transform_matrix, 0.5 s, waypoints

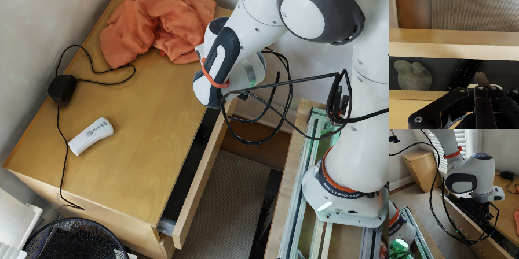R 370 -181 -10, 0 0 -100, 1 100 0, 0. Camera 226 430 1001, 15 -44 -89, -94 -33 0
matrix: -1.000 0.007 -0.004 0.370 0.007 1.000 -0.003 -0.181 0.004 -0.003 -1.000 -0.010; gripper: 0.000

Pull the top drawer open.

matrix: -1.000 0.006 -0.004 0.348 0.006 1.000 -0.002 -0.182 0.004 -0.002 -1.000 -0.059
